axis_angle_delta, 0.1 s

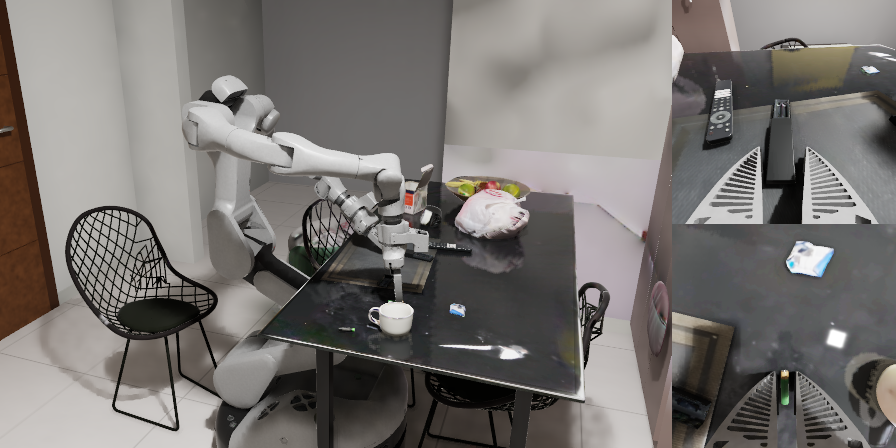R 600 -150 17, 10 3 -99, 31 -95 0, 22. L 494 208 19, 80 -15 -58, -18 -98 0, 55. Camera 962 -1668 813, -32 88 -34, 94 34 0

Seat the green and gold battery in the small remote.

right position: 0.1 0.2 0.0; gripper: 2.2
left position: 0.3 0.2 0.2; rotation: -0.02 -0.70 0.72 0.6; gripper: 5.4
